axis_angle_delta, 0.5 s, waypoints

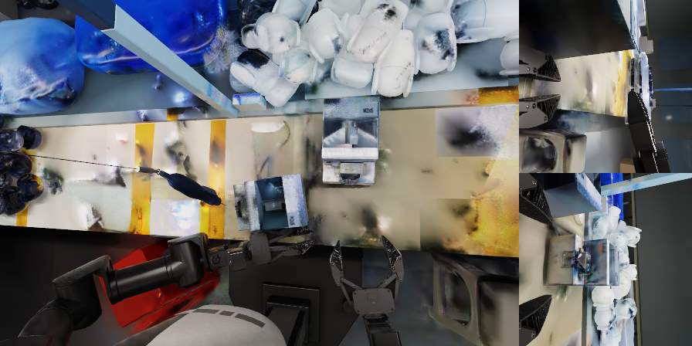R 217 -250 119, 96 16 -22, 15 -99 -6, 92. L 194 -129 28, 22 -95 -23, -97 -22 -4, 17. Camera 309 -210 849, 7 27 -96, 2 -96 -27

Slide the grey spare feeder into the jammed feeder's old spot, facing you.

right position: 0.0 0.0 0.0; rotation: -0.07 0.08 -0.99 0.1; gripper: 9.2
left position: 7.8 -0.8 0.4; rotation: -0.03 -0.06 1.00 15.6; gripper: 1.8
